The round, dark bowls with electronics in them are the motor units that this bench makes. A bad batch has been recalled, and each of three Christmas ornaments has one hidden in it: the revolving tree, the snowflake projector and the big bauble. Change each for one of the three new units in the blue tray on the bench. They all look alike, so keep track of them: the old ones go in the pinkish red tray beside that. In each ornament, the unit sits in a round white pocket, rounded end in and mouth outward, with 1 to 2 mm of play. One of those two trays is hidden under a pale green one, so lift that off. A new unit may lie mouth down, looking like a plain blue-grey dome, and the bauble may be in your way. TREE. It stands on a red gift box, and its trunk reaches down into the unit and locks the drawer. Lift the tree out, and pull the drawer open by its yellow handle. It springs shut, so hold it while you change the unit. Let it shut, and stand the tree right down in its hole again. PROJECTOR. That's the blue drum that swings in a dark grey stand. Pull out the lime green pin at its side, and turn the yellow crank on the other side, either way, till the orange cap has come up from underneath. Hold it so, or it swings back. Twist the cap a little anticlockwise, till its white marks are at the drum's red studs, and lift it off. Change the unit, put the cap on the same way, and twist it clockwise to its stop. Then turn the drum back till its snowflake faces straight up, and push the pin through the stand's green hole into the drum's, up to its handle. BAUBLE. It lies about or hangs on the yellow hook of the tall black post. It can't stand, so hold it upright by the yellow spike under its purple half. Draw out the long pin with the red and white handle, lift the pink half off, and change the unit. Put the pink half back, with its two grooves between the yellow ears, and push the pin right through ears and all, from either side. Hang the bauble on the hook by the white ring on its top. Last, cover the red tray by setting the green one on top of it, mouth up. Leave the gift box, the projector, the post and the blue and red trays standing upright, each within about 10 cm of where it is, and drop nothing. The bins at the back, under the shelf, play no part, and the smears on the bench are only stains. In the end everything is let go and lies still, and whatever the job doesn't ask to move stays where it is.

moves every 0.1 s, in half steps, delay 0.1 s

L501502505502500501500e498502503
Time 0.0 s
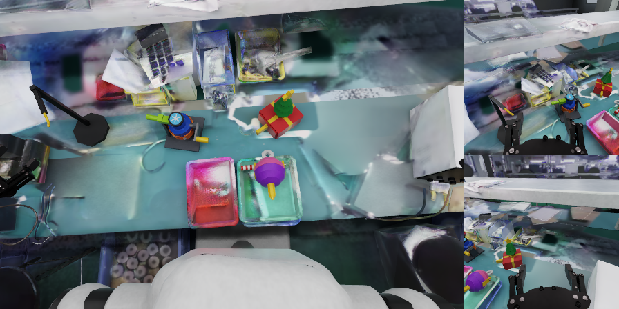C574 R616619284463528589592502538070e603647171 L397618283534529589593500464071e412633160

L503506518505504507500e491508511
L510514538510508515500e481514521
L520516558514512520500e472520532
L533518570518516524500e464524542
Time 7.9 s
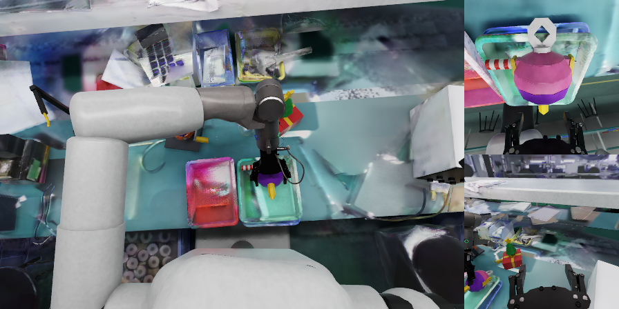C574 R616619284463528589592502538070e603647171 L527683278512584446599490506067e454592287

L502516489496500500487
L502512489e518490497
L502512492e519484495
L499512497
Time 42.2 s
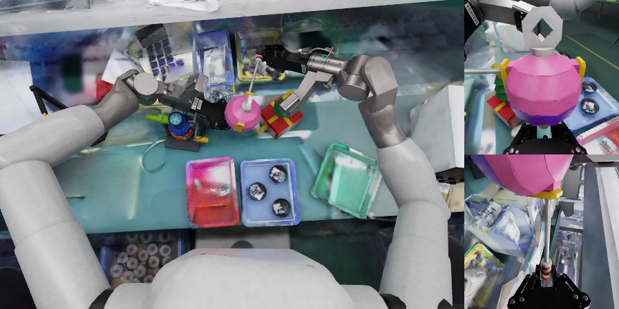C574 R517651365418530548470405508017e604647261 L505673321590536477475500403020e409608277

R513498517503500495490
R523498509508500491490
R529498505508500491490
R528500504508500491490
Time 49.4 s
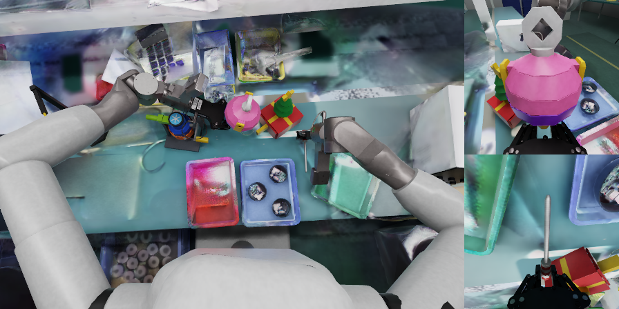C574 R559705324496594534400496500017e620640248 L505673321590536477475500403020e409608277

R497516501496498495490
R497514501496498495490
R497514498496500495490
R497510498
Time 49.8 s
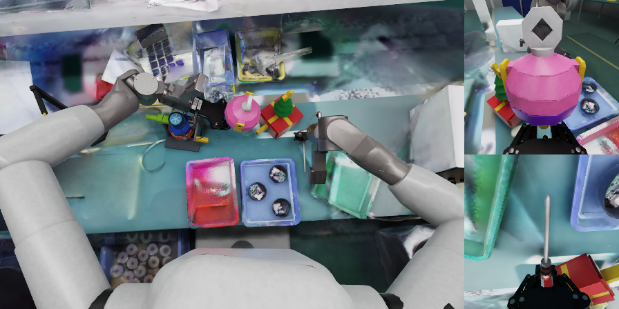C574 R558708324499595532400499500017e619638251 L505673321590536477475500403020e409608277

R496510500e501480514
R498510499e505476515
R505508503
R503508502
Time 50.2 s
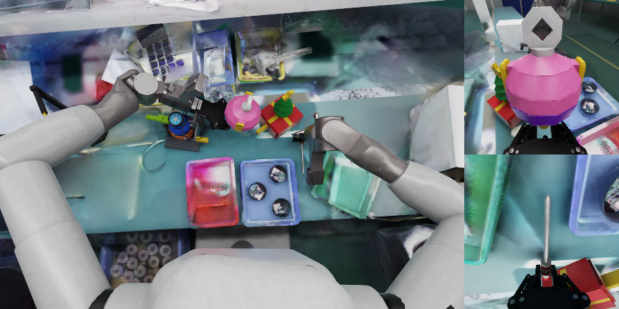C574 R558710324500595531400500500017e619637253 L505673321590536477475500403020e409608277

R500508500
R498510499
R499510497e501488510
R499510497e501484510
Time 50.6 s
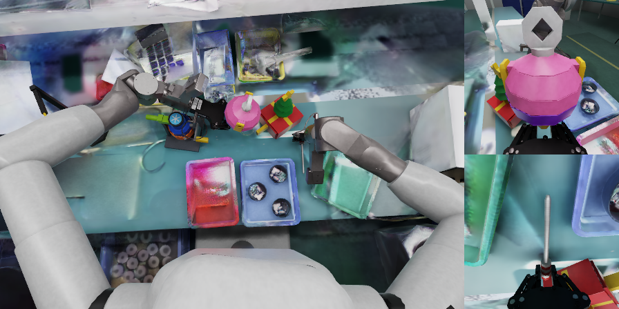C574 R558712324500595531400500500017e619636254 L505673321590536477475500403020e409608277

R502506501
R502508501
R500508500
R499510497
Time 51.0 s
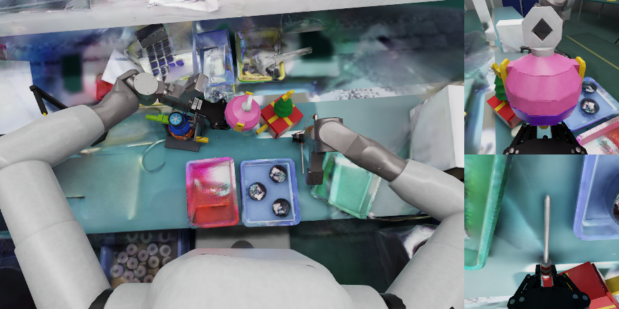C574 R558713324500595531400500500017e619635255 L505673321590536477475500403020e409608277

R499510497
R499510497e499490509
R498508499e498486511
R502502501501500498516
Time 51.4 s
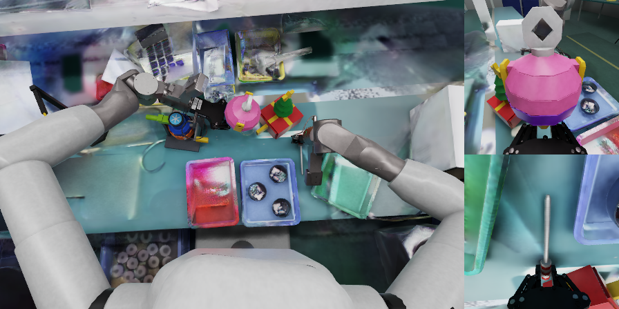C574 R558715324500595531400500500017e619634255 L505673321590536477475500403020e409608277

R502500501501500498516
R501502498500500500513
hold
hold
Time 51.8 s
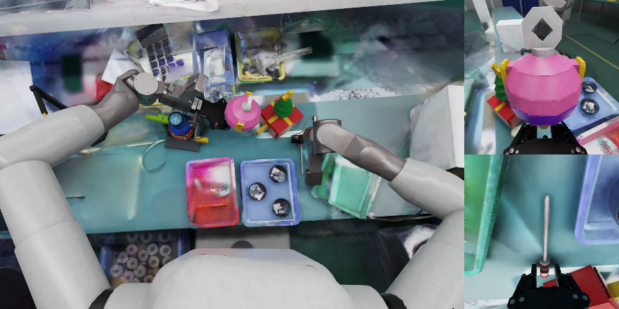C574 R558715324500595531400500500031e619633256 L505673321590536477475500403020e409608277

hold
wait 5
R500474500
R500450500
R494414518503492502500
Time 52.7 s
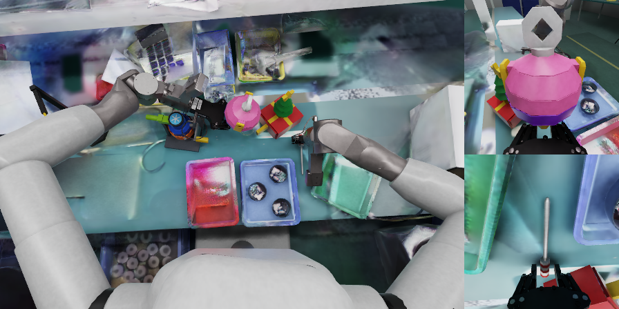C574 R558713323500595530400500500031e620632256 L505673321590536477475500403020e409608277

R493392528507486504500
R489380540509486505500
R486382540508488507500e505444519
R479384541508490507500e500440523
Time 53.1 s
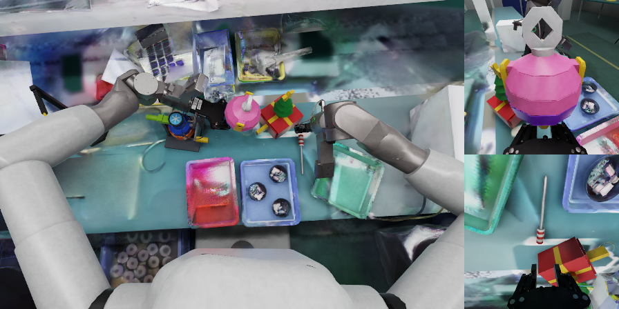C574 R556693327494595532400497491031e621625257 L505673321590536477475500403020e409608277

R480382539509494505500
R473384535507496504500
R468384532506496506500
R461384528505496507500e483430529
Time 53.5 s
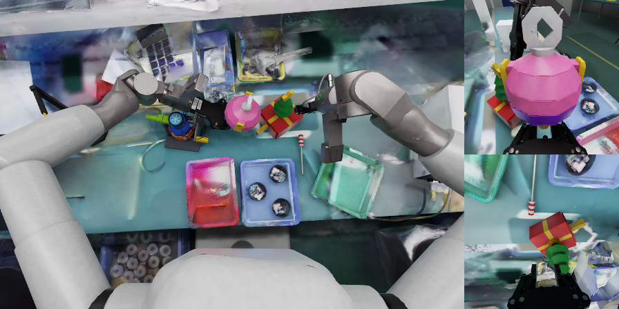C574 R551671333489593534401493487031e620615262 L505673321590536477475500403020e409608277

R458384524505500507500e481420528
R457384519507502504500
R452388511506504506500
R442394501503506506500
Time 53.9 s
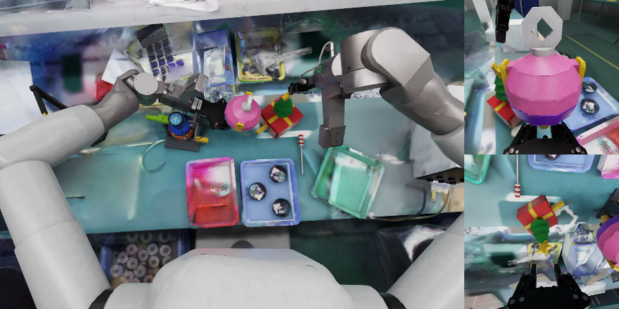C574 R542649336484592535402488487031e616602267 L505673321590536477475500403020e409608277

R440396495504510505500e463394511
R433404484504514505500
R427412474501518505500
R445448475501514503500e464424495
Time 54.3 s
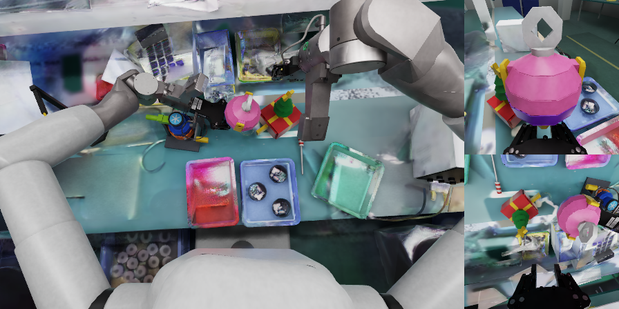C574 R528631332482591536402482497031e609585270 L505673321590536477475500403020e409608277

R470476485503510499500e476444490
R481492484500510500500
R478492482500510500500
R476494481500508500500e481462489
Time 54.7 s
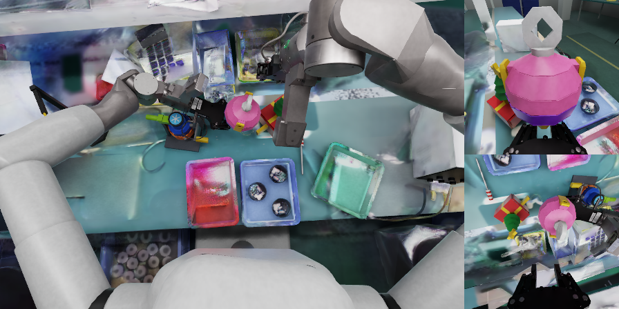C574 R521626329484591538402481506031e604574269 L505673321590536477475500403020e409608277

R478494482499506502500e481454484
R485492486502508501500
R485494489502508501500
R485502489500504500500e482466487
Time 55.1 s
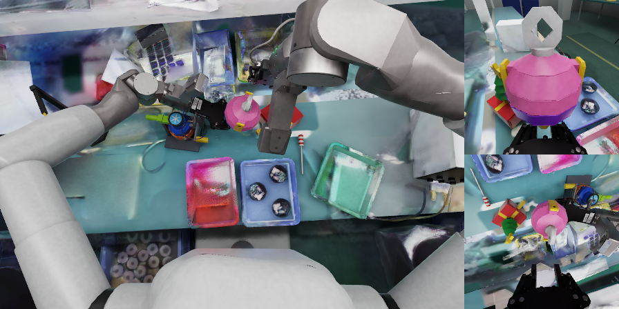C574 R517626326485591539403480512031e600568268 L505673321590536477475500403020e409608277

R489506491500504500500e481460482
R496506495501506498500
R494508494501506498500
R492508493498504499500e482472487
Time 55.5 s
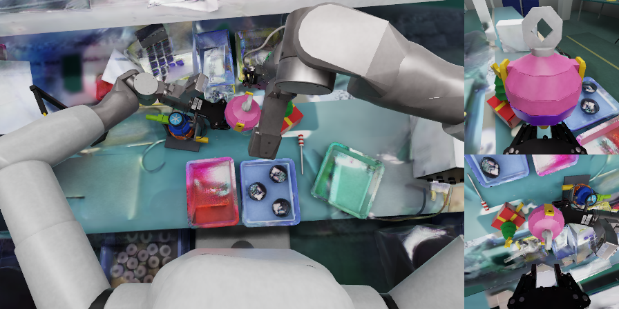C574 R515627324487591539403479516031e598563265 L505673321590536477475500403020e409608277

R493506492498504499500e479464481
R498502499
R495504497500504500500
R494506494
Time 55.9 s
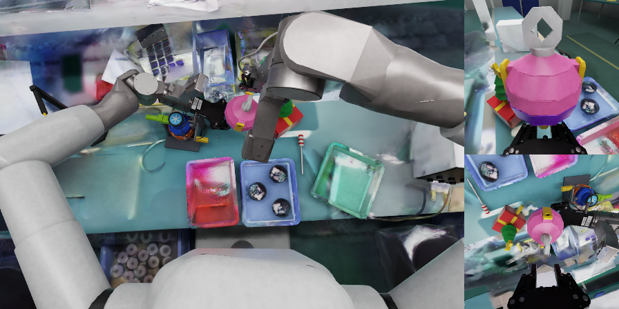C574 R514629323488592539404480519031e594559263 L505673321590536477475500403020e409608277

R494504494e484474484
R496506495500502500500e482470480
R501500498
R498502496501504498500
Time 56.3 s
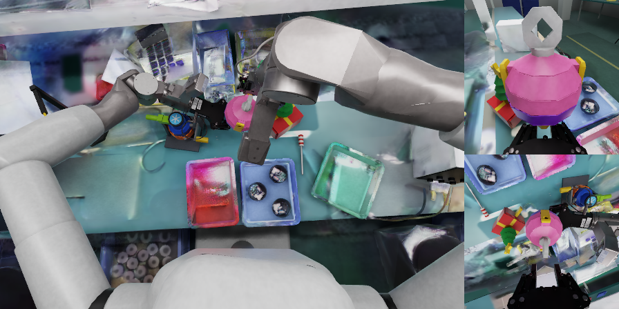C574 R513630322488592538404479521031e592556262 L505673321590536477475500403020e409608277

R495504497
R496504495
R496504495499502502500e485482486
R496506495e483478485
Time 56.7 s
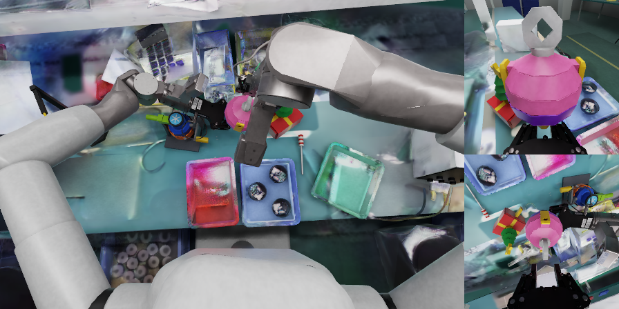C574 R512631322489592539405479522031e591555261 L505673321590536477475500403020e409608277

R499502497501504498500
R498502496
hold
hold
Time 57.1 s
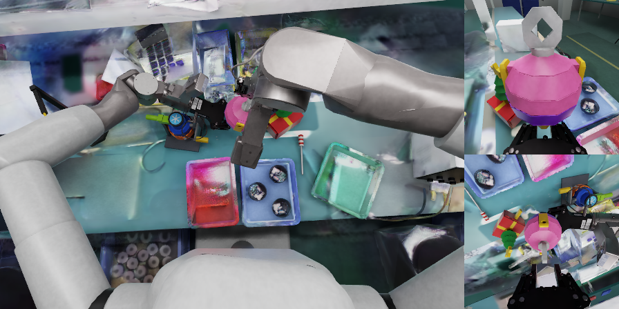C574 R512632321489592539405479524031e589552260 L505673321590536477475500403020e409608277

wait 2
R498508499
R497514501
R497518501499500497500
R500512500
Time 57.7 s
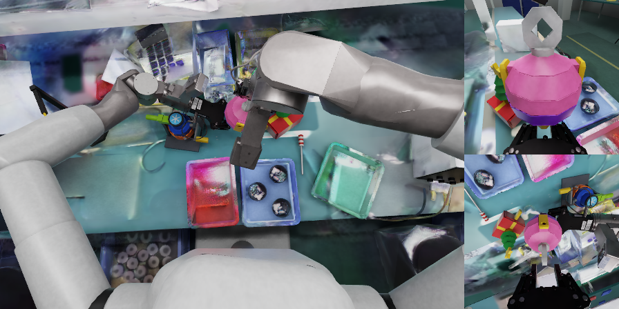C574 R511633321490592539405479525031e588552260 L505673321590536477475500403020e409608277

R499510502
R499512502
R497514501
R497512501e492496498
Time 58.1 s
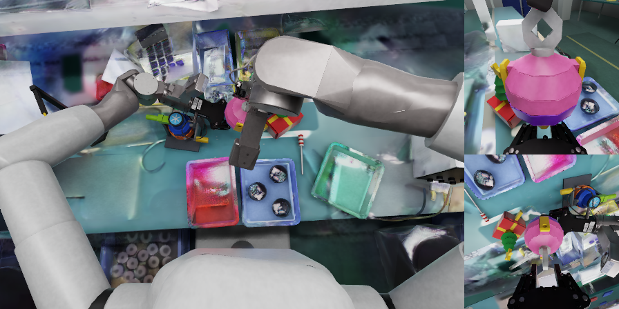C574 R511635321491592539405480525031e587553261 L505673321590536477475500403020e409608277

R497510501e492494498
R500508500
R498508499
R497508501
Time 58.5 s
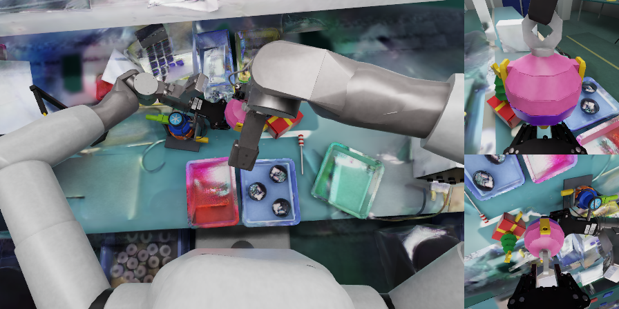C574 R511637321491592539405480525031e586552261 L505673321590536477475500403020e409608277

R497508501
R499508502
R499508502
R500508500
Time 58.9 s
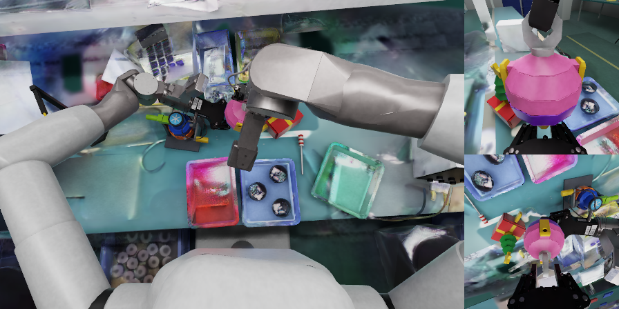C574 R511639321491592539405480525031e586552262 L505673321590536477475500403020e409608277

R498508499
R497510501
R497510501
R500508500
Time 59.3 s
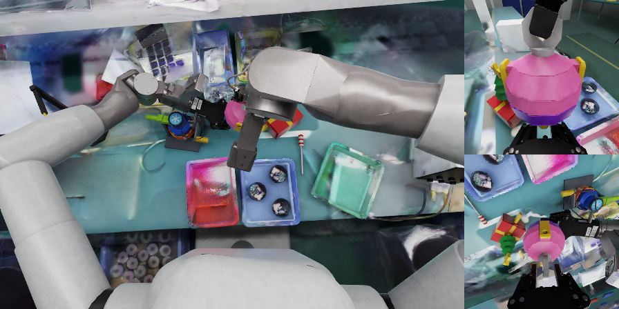C574 R510640321491592539405480525031e585553262 L505673321590536477475500403020e409608277

R500504500500500500469
R499502502500500500469
R499502502500498500481
R500502500500498500492
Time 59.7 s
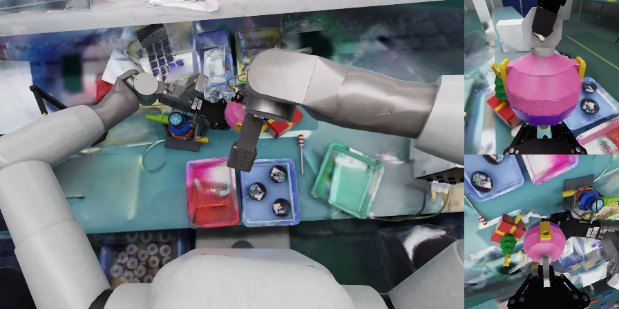C574 R510640321491592539405480525009e585553262 L505673321590536477475500403020e409608277

R500502500500500500492
R500502500500500500492
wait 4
R505478499
R509456496
R511438497
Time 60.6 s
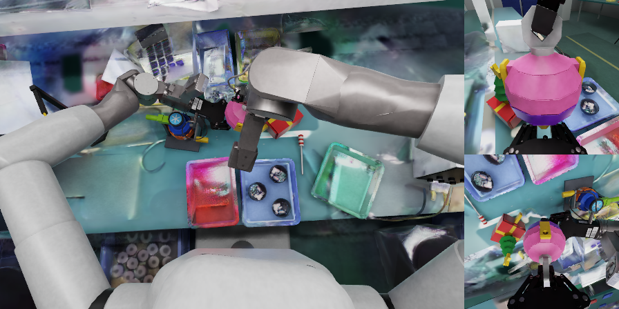C574 R511639321491592538405480524009e586553262 L505673321590536476475500403020e409608277

R510436499
R517456498500500500492
R523476497499500497492
R526486494498500496492
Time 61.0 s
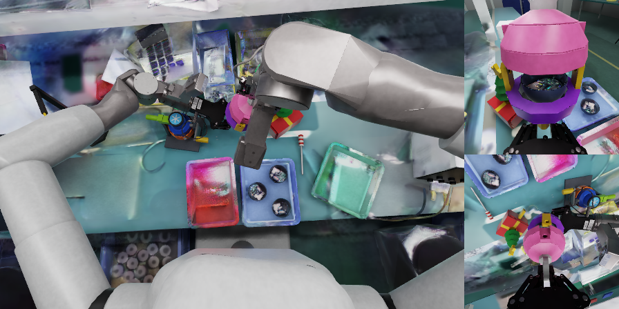C574 R514630320492592537405482524009e589551258 L505673321590536477475500403020e409608277

R526488494498500496492
R528488495500502496492
R528490495499502495492
R526490494
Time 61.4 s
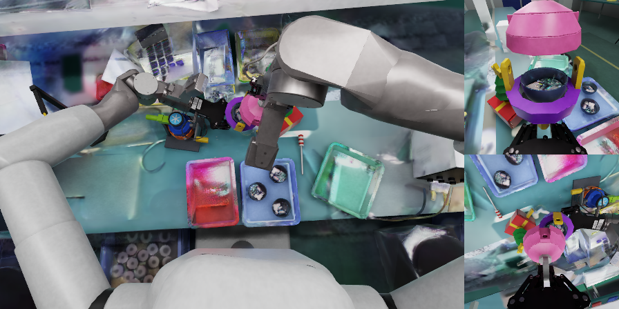C574 R520630318496593535404486525009e591551256 L505673321590536477475500403020e409608277

R524496498499500497492
R526502499e508494486
R526506499499500497492e510496487
R525506501
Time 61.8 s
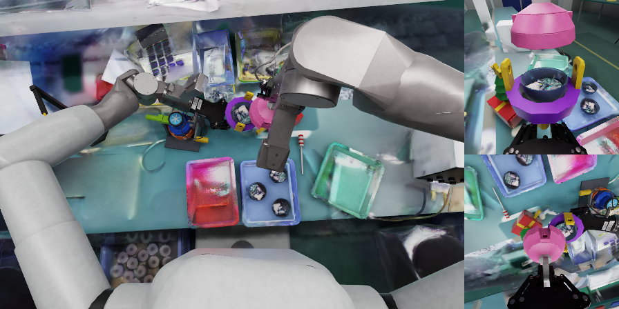C574 R525631317498594534404489524009e594550254 L505673321590536477475500403020e409608277

R525508501499500497492
R525508501
R525508501499502497492
R523508500
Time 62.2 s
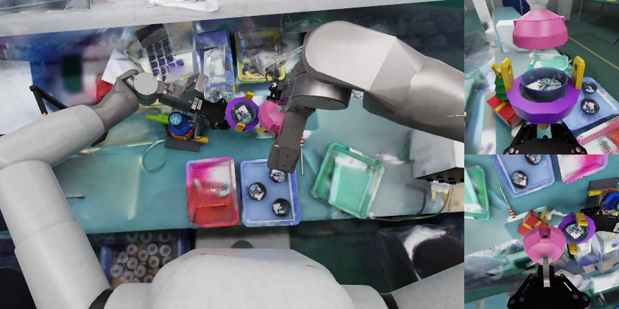C574 R531633317500595532403491525009e596551253 L505673321590536477475500403020e409608277

R523510500501500498492
R524510502501500498492
R523510504
R521512503501500498492e519516504
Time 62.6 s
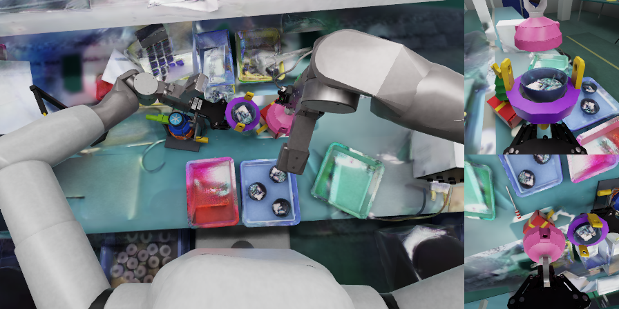C574 R536637317502595532403493525009e599553253 L505673321590536477475500403020e409608277

R522514501499500497492e519518507
R520514502
R521512503498502499492
R521512503
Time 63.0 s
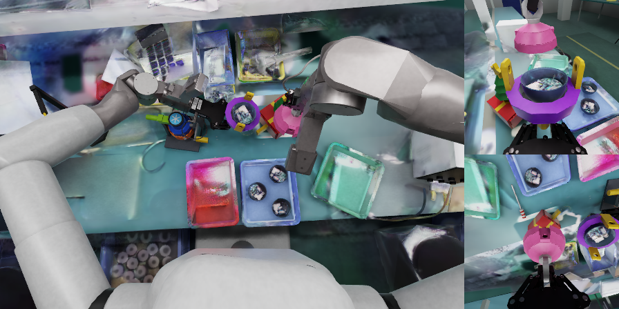C574 R540640317504595531403495525009e602555253 L505673321590536477475500403020e409608277

R523514504501500498492
R522514506
R520516505501502498492
R520514505e518520506
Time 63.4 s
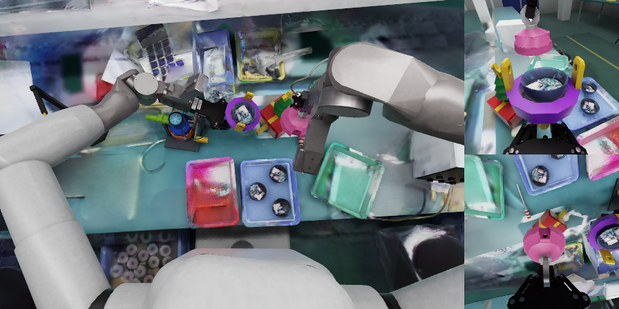C574 R545644318505595531403497525009e605557253 L505673321590536477475500403020e409608277

R520514505498500499492e519522507
R520516505
R521514508501502498492
R522514506
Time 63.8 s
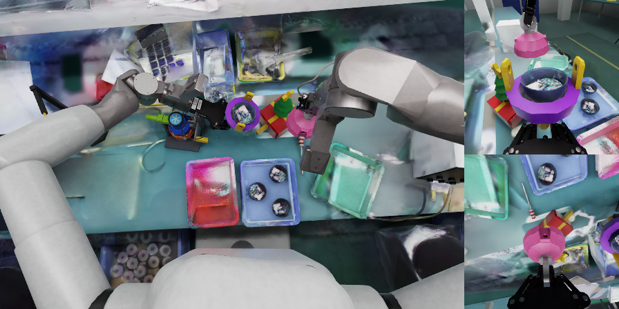C574 R550648319507595530403499526009e608561254 L505673321590536477475500403020e409608277

R519514507
R518516508
R518516508498502499492e517526507
R521516508e518528508
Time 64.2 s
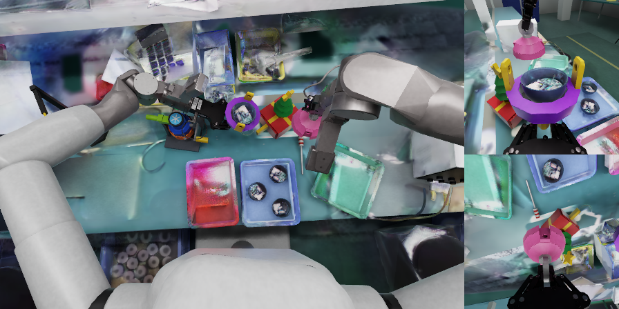C574 R553651320507595531403499526009e610562254 L505673321590536477475500403020e409608277

R517518510
R517516510501500498492
R520516509
R520514509e518524501
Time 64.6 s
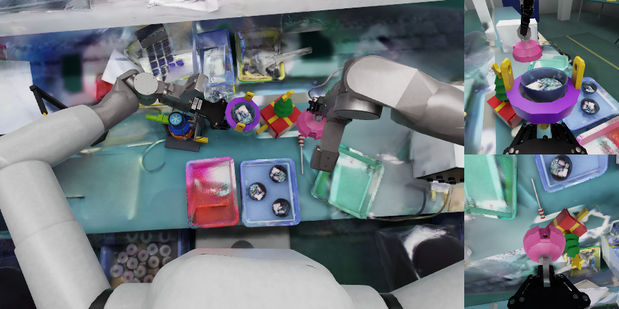C574 R558656321509595529404501526009e612567255 L505673321590536477475500403020e409608277

R520516509e520530502
R516518512500502500492
R516516512
R518516513
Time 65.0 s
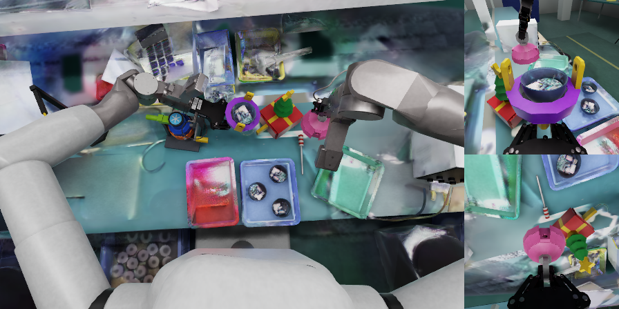C574 R562660323510595529404502527009e615571256 L505673321590536477475500403020e409608277

R520516514502502501492e515526502
R520516514e514530504
R517518510500504500492
R516516512
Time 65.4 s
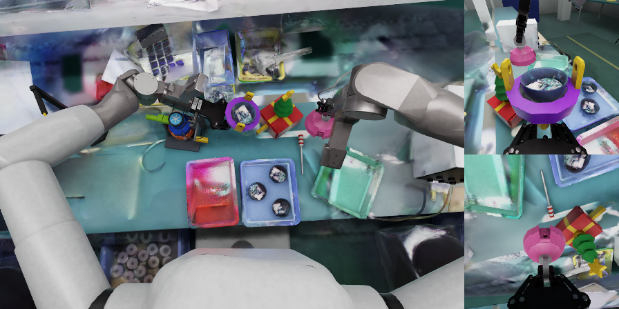C574 R566664325511595529404502527009e617575257 L505673321590536477475500403020e409608277

R517516515
R517518515e510526503
R517518515e511528504
R515518514500502500492
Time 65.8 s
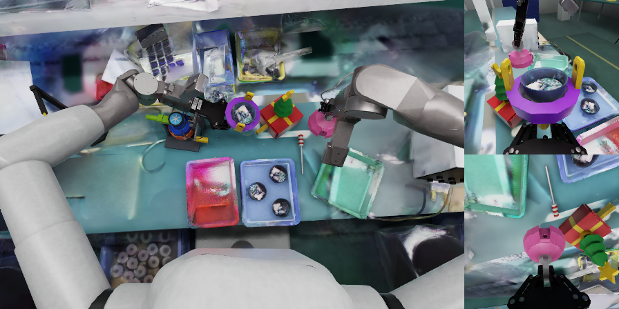C574 R569668327512595529404503528009e618578257 L505673321590536477475500403020e409608277

R516516516
R516516516503502499492
R516518516
R517518515e510526503
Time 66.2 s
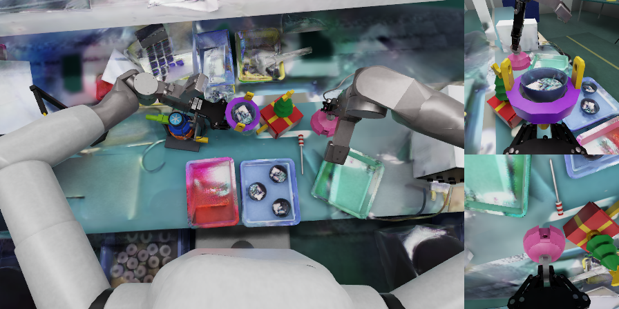C574 R572673329512595530404503529009e619581258 L505673321590536477475500403020e409608277

R516518516e510530503
R512520516502504501492
R511518518
R512516519
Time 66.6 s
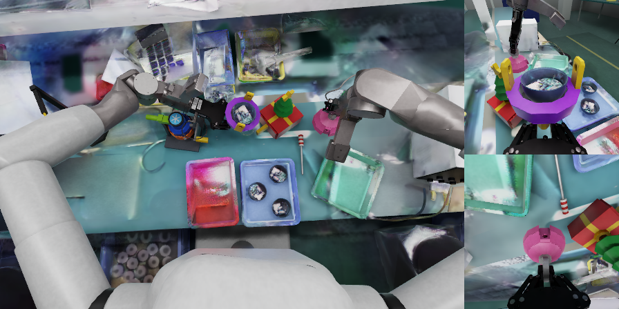C574 R575677332513595530405503530009e620586259 L505673321590536477475500403020e409608277

R512518519
R512518519502504501492
R512518519e503526506
R512518519e504528505
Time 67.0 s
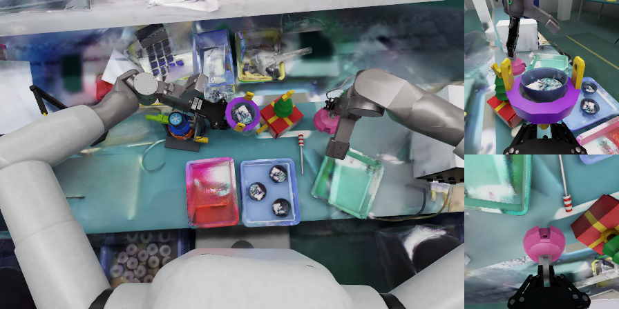C574 R578682335513594530405503531009e620588261 L505673321590536477475500403020e409608277

R510522515
R507522516502502501492
R504520516503504502492
R503520515
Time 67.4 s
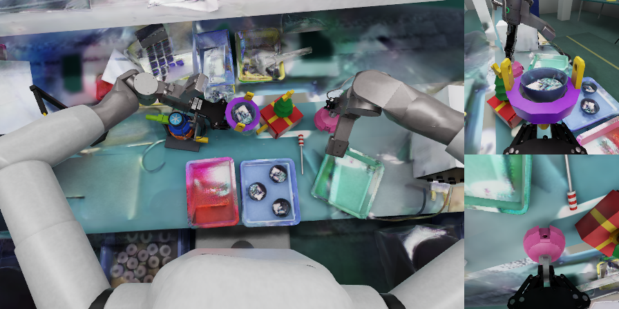C574 R579687337513594530405502532009e620592262 L505673321590536477475500403020e409608277

R504518514
R504516514e500520504
R505514512503502499492e502522504
R503514511
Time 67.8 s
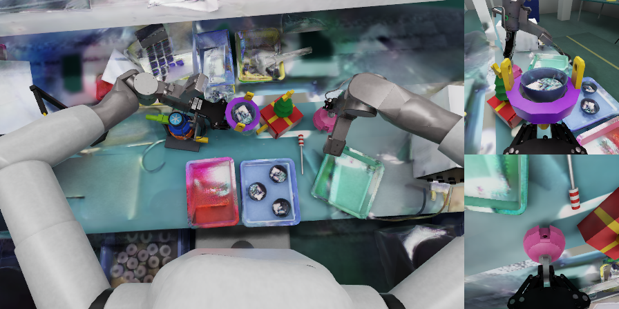C574 R580691339513594531405502532009e619594263 L505673321590536477475500403020e409608277

R503510511503502502492
R502506513
R503506511
R504506509
